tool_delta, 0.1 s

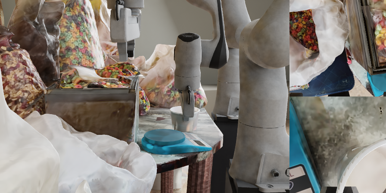R 145 319 1170, 1 99 13, 4 -13 99, 4. L -43 75 852, 2 100 1, 13 -1 99, 78. Camera 386, 0 21 98, 100 0 0

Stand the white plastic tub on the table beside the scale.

R501490504502500500496
